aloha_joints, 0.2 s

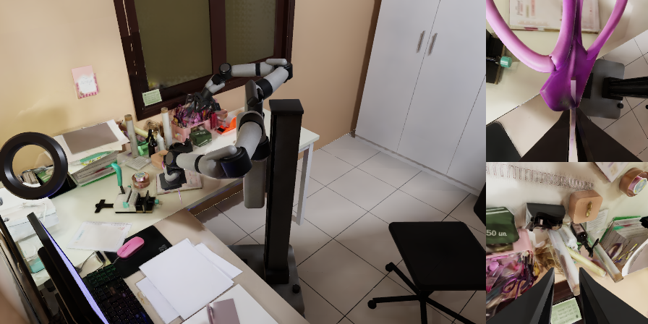R joints -96 124 -85 -125 -33 -42 -38, 298 -379 282, 52 2 -86, 60 71 38, 25. L joints -78 73 -80 -127 48 33 -47, 358 100 169, -8 -53 -84, -97 -15 18, 5. Torso joints 530. Base. Camera 127 1309 1111, -3 -82 -56, -100 4 0
[-1.368, 1.282, -1.402, -2.215, 0.835, 0.583, -0.816, 0.06, -1.670, 2.163, -1.482, -2.179, -0.569, -0.736, -0.656, 0.28, 0.530, 0.000, 0.000, 0.000]

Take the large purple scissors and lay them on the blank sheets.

[-1.400, 1.338, -1.430, -2.234, 0.818, 0.635, -0.816, 0.02, -1.672, 2.200, -1.491, -2.196, -0.607, -0.696, -0.700, 0.29, 0.530, 0.000, 0.000, 0.000]
